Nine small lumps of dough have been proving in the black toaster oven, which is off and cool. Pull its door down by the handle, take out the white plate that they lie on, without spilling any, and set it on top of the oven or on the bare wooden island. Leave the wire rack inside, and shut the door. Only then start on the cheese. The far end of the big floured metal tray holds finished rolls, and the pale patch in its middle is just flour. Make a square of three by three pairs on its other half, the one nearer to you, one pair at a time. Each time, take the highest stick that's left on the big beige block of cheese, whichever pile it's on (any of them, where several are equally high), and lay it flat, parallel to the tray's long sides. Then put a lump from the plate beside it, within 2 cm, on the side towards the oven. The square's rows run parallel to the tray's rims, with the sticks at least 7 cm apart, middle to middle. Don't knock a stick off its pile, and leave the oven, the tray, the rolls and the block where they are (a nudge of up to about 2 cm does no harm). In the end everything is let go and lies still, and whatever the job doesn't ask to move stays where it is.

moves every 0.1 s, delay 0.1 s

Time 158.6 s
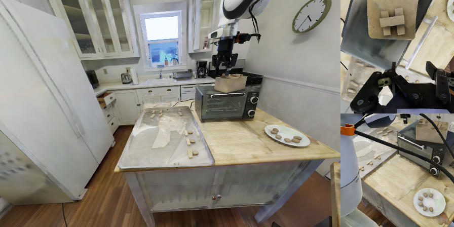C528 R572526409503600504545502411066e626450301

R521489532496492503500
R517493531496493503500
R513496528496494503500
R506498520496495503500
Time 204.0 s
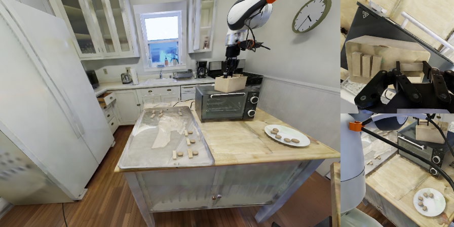C528 R587535421500600500415500447050e626454308

R500500501500500499460
hold
hold
hold
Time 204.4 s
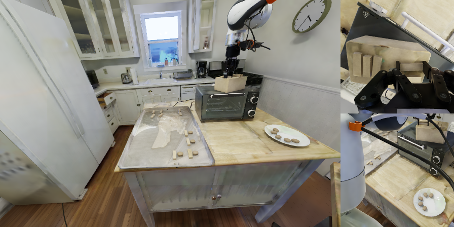C528 R587535421500600500415500447050e625454308

hold
hold
hold
hold
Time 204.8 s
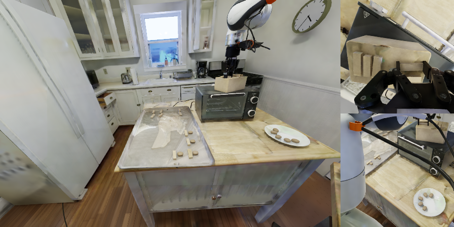C528 R587535421500600500415501447050e625454308

hold
hold
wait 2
R497479496
R493458493
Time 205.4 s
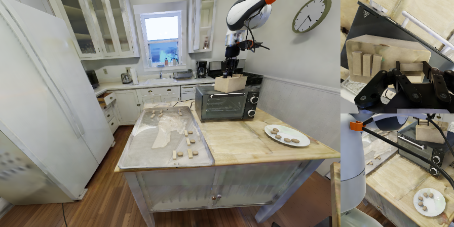C528 R586535422500600500415500447050e625454309

R481461485500496500490
R471472478500493500490
R465487471500490500490
R464500468500489500490
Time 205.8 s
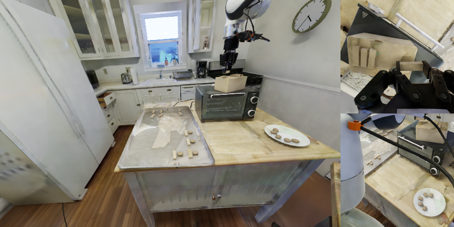C528 R578525417500600500418500443050e624453307

R466508467500488500490
R470512466500488500490
R472515468501487500490
R472517469502486501490
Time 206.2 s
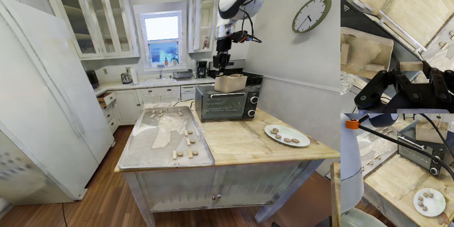C528 R566528409501600497424499435050e621453305

R473518470503486501490
R474521470503486501490
R475522470503486501490
R476523471502486501490
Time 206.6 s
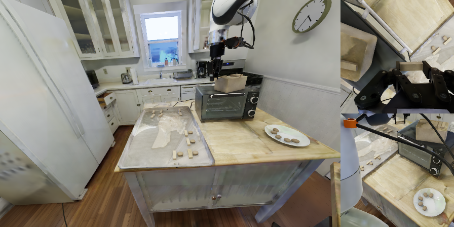C528 R555535401501600498432499427050e619452303

R476525471502486501490
R477526472503486501490
R476526474503486501490
R476527474503486501490
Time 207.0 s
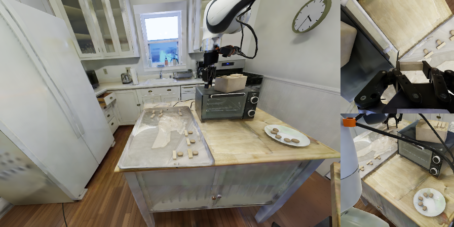C528 R546543393501600498441499419050e617452301

R475528475502486501490
R475529476502486501490
R474530478502486501490
R473530478502486501490
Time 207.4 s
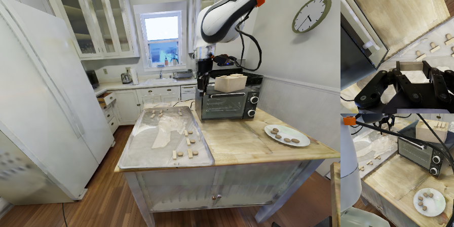C528 R537551386502600499451500413050e614453301

R473530479501486501490
R472530479501486502490
R472530479501486502490
R472530479502486502490
